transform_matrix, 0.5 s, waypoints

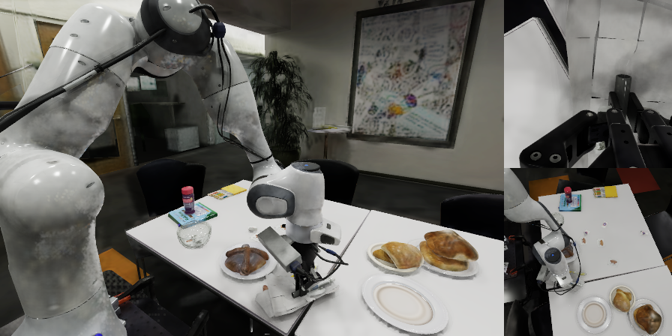R 415 -250 24, -1 0 -100, 53 85 0, 14. Camera -99 -463 534, 78 55 -29, 57 -82 -3
matrix: -0.849 0.528 -0.007 0.415 0.528 0.849 -0.001 -0.250 0.006 -0.004 -1.000 0.024; gripper: 0.014

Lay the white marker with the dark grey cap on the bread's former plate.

matrix: -0.856 0.517 -0.004 0.412 0.517 0.856 -0.001 -0.249 0.003 -0.003 -1.000 0.025; gripper: 0.000
